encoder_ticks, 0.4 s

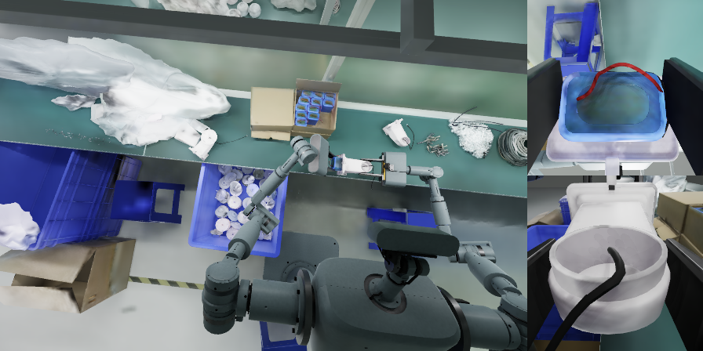R joints -29 64 73 -77 112 80 -93, 478 -136 585, 0 99 -13, 100 0 0, 57. L joints -158 -100 124 -102 -36 98 -140, 478 8 587, 0 -63 -77, 100 0 0, 57. Camera 220 294 1560, 17 2 -99, 11 -99 0
1720,2776,2874,1170,3324,2961,994,57,245,906,3458,886,1643,3162,449,57

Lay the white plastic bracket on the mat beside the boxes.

1719,2776,2876,1169,3325,2958,994,16,240,914,3474,891,1636,3146,444,40
